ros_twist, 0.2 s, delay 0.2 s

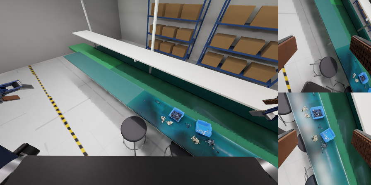R 265 -507 638, 54 3 -84, 47 -84 28, 75. L 332 531 660, 77 1 -64, 38 -81 44, 75. Base. Camera 20 1 969, 71 0 -70, 1 -100 0

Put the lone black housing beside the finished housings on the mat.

right_twist: {linear: {x: 0.058, y: -0.068, z: -0.161}, angular: {x: 0.19, y: 0.42, z: -0.64}}
right_gripper: {position: 0.075}
left_twist: {linear: {x: 0.000, y: 0.000, z: 0.000}, angular: {x: 0.00, y: 0.00, z: 0.00}}
left_gripper: {position: 0.075}
cmd_vel: {linear: {x: 0.000, y: 0.000}, angular: {z: -0.02}}
